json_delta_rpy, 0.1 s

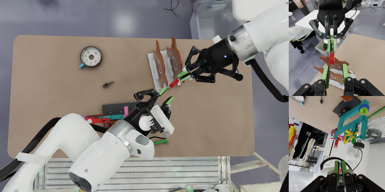R 595 -156 368, -38 72 -58, -77 -60 -24, 3. L 531 -97 385, 62 -66 -42, -77 -62 -17, 25. Camera 476 10 1020, 8 -6 -99, 0 -100 6

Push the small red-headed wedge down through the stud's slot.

{"right": {"position": {"x": -1.4, "y": -1.0, "z": -0.1}, "rotation": {"roll": -0.2, "pitch": 1.1, "yaw": 0.1}, "grip": 0.00}}
